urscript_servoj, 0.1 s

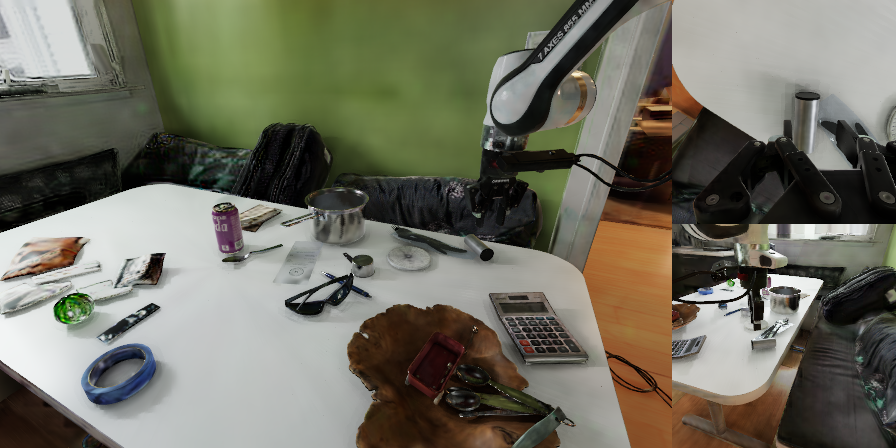R joints -17 24 3 -121 -2 147 17, 560 -136 96, -1 0 -100, 50 86 -1, 48. Camera 240 562 433, 71 -56 -43, -63 -78 -3
servoj([-0.2924, 0.4220, 0.0564, -2.1201, -0.0285, 2.5592, 0.2963])
rq_move(117)

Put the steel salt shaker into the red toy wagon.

servoj([-0.2977, 0.4625, 0.0542, -2.0835, -0.0207, 2.5695, 0.3012])
